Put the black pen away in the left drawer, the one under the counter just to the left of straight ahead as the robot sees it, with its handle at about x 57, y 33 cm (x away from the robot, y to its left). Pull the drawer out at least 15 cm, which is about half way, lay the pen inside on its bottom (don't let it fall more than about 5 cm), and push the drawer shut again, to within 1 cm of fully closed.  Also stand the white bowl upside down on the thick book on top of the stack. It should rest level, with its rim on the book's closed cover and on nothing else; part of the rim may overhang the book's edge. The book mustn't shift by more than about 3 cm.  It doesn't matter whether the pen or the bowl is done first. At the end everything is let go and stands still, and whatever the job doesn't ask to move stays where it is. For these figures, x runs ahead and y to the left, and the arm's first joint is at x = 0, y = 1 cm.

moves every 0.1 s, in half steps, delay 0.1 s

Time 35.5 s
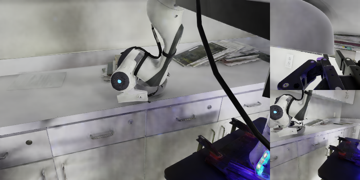C527 R500608500514537592402515509016e553493397

R503500496500500500489
hold
hold
hold
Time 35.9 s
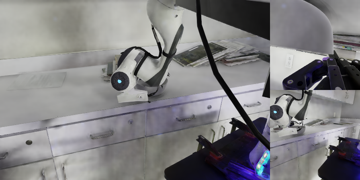C527 R500608500514537592402515509003e553493397

hold
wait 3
R499478503501496497497
R499456503499492494497
R502430508499486479497
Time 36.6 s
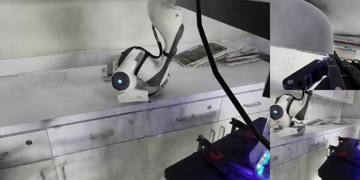C527 R500607500514537592402516508003e554492397

R508412512498482463497
R516408523496480442497
R520410533495480425497
R524422540494482414497
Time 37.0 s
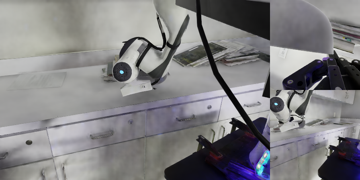C527 R500596501512535593406533500003e559486396

R526432545493484408497
R530446552492488404497
R529454559491492402497
R527462569489494403497
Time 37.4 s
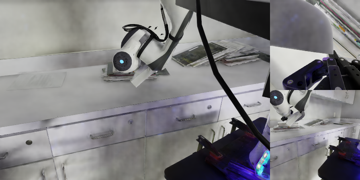C527 R504586507517531593429570489003e562483396

R524468577487494404497
R522478583484496403498
R522488587484496403498
R521494590483498404498
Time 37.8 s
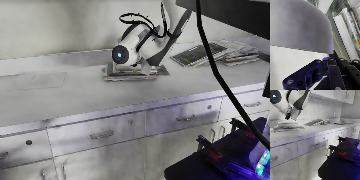C527 R509580515526527593470593481003e562484398

R519496591483498404498
R517498590483498404498
R516502588483498404498
R515508586481500405498
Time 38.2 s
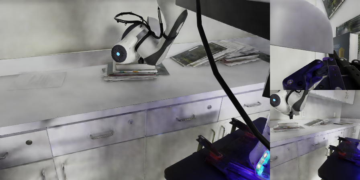C527 R514579526534521592516595472003e559489402

R514514584479502406498
R511522583477504407498
R511530583475506407498
R510540580474508408498
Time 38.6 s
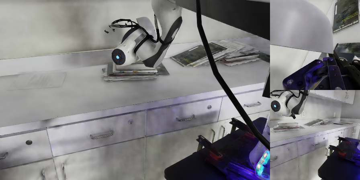C527 R519580536540514591558573463003e555496407

R510548577472508409498
R510552575471510412498
R509554573472512414498
R504556564476510427498
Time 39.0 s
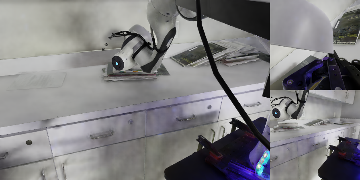C527 R523585545546507588582534454003e552507413

R498558556481510438498
R495558540488508457498
R492558528493508472498
R489552519498506486498
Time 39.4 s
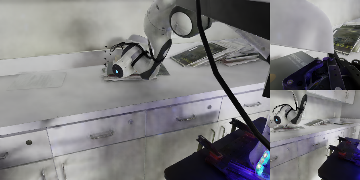C527 R524593552550502587587504450003e549518418

R489546514498506492498
R490532511500506496498
R494522510501506497498
R495514509499506498498
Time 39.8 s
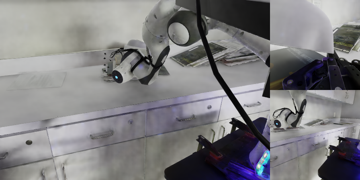C527 R524598553549500587587500451003e548524420

R495510509499506498498
R497510508499506498498
R497510508499506498498
R495510509
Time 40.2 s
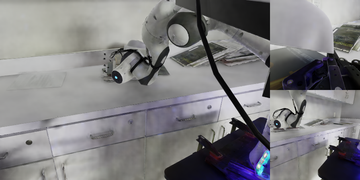C527 R524599553550501586586500450003e548525420

R493506508
R491500504
R495496503
R496496500
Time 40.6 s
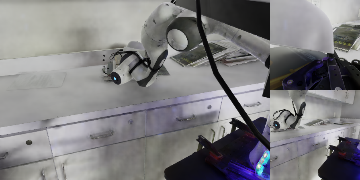C527 R523600554552500586586499448003e547528421

R499496498
hold
hold
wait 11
R504498498493500499514
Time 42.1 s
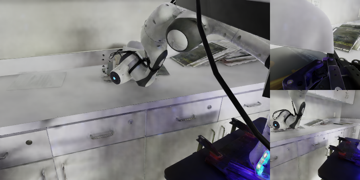C527 R523600554552500586586499448003e547528421

R502498499487500500513
R502498499479500497513
R500502500472500498508
R499504498465500497500
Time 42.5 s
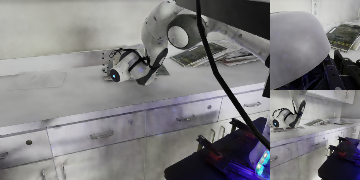C527 R523599554553503585585496448016e548526421

R500508496459498498500
R501508493456498497500
R502508490456496497500
R504508480461496497500
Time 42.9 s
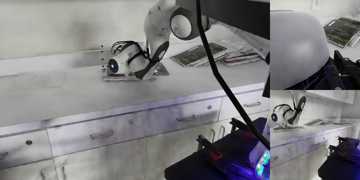C527 R523598553554517583584484448016e551520422

R505510469463496498500
R508512456471498499500
R508512447475498499500
R511502435480498501500
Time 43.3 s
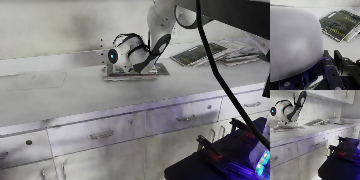C527 R524598549554528579584474452016e554513421

R515492424482498500500
R517476416487498500500
R520464408489498501500
R522466421494498501500
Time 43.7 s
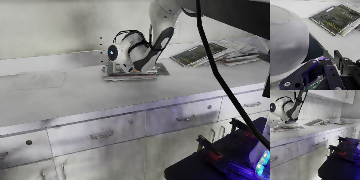C527 R524596539554534577584471454016e556504418

R523470433
R522484458
R518496478
R516502492
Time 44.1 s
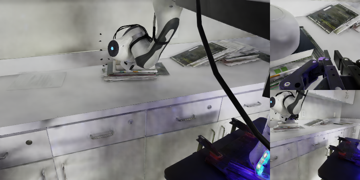C527 R525591529553536577585469457016e559496412

R512506501
R508506503
R506504504
R504504505
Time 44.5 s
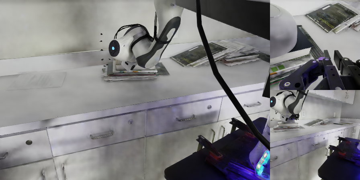C527 R526592528553536577584469457016e560494412

R504502505
R503502505
R500502504
R496502502
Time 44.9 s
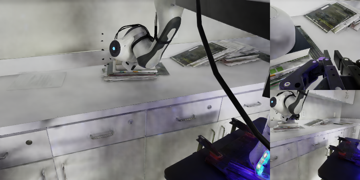C527 R528591529554536576584470455016e560494412

R495504503
R495504503
R496504502
R497504504
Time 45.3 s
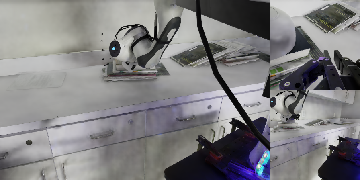C527 R527591529553535577584470455016e560495411

R497504504
R497502504
R497502504
R497500504
R497500504
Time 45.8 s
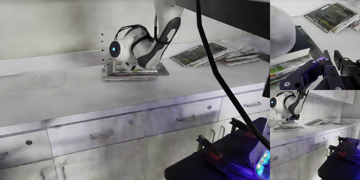C527 R527592529553536577584470455016e559495412

R497500504
hold
hold
hold
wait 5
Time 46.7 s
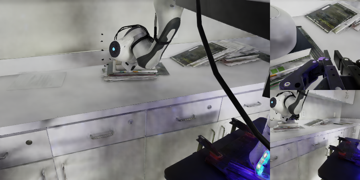C527 R527592529553536577584470456016e559495412

hold
hold
hold
hold
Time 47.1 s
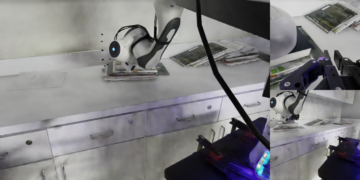C527 R527592529553536577584470456016e559495412

hold
hold
hold
hold
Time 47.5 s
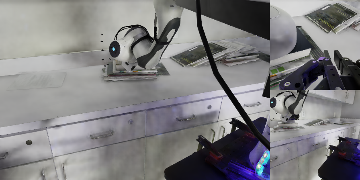C527 R527592529553536577584470455016e559495412

hold
hold
hold
hold
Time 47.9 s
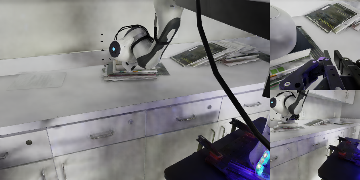C527 R527592529553536577584470455016e559495412

done
